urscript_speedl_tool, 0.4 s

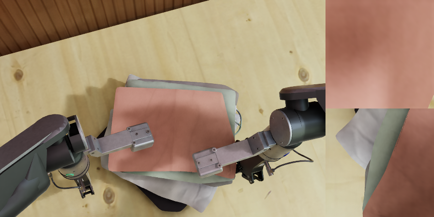R 157 977 187, -21 97 -9, -25 4 97, 0. L -161 1009 163, 0 100 -9, 37 -8 -93, 0. Camera 1060, 0 95 31, 100 0 0

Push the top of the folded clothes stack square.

speedl(in_tool([0.028, -0.001, 0.005, 0.00, 0.00, 0.00]), a=5) # right
rq_move(255) # right
speedl(in_tool([-0.001, 0.022, 0.009, -0.01, -0.04, 0.01]), a=5) # left
rq_move(255) # left
